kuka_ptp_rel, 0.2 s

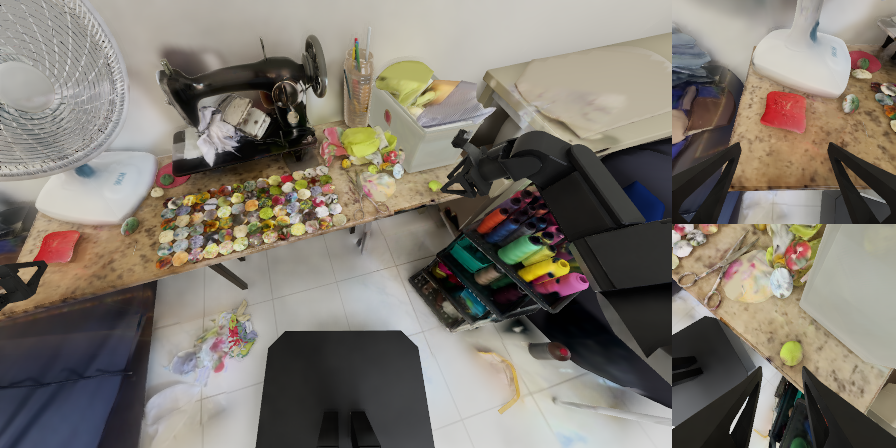R joints -28 36 19 -76 -46 50 65, 589 -259 57, 30 45 -84, 84 -55 1, 46. L joints -25 -37 52 82 45 -29 -41, 355 653 79, 76 22 -61, 28 -96 1, 99. Torso joints 66. Base. Camera 217 24 500, 50 0 -87, 0 -100 0

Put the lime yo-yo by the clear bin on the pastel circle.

R: PTP_REL {A1 -1.51, A2 0.08, A3 1.05, A4 2.83, A5 0.00, A6 2.75, A7 -0.82}
L: GRIP(99.2)
